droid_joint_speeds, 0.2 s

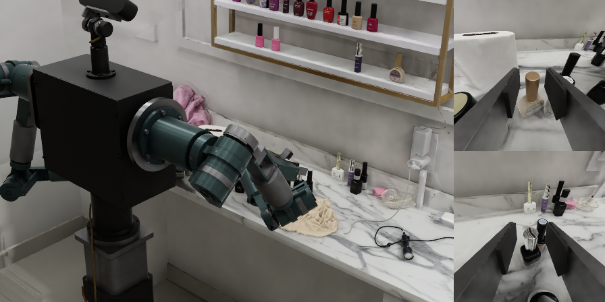R joints -52 95 33 -73 -34 77 75, 694 -105 82, 89 -24 -40, -26 -96 0, 34. L joints -80 -80 143 -110 64 49 -65, 570 177 80, 95 -16 -28, -17 -98 0, 29. Torso joints 109. Base. Head 0 37. Camera -885 -1244 1061, 67 61 -43, 67 -74 0

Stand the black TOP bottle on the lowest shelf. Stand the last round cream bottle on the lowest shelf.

[0.01, 0.00, 0.00, 0.06, 0.00, -0.04, 0.03, 0.58, -0.01, -0.01, -0.01, 0.04, 0.01, -0.02, -0.03, 0.62, 0.000, 0.000, 0.000, 0.00, 0.00, 0.00]
